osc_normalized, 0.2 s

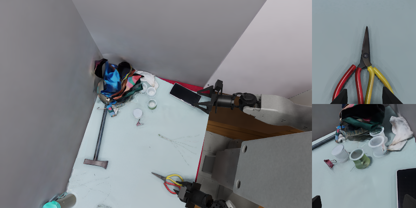R 317 -248 153, 95 9 -31, -4 -91 -41, 78. L 294 156 76, 75 -6 -66, -8 -100 0, 34. Camera 428 52 966, 8 -25 -96, -95 -30 0

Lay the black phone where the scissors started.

[-0.057, -0.058, -0.129, -0.162, 0.149, -0.039, -0.88, 0.000, 0.000, 0.000, 0.000, 0.000, 0.000, 0.22]
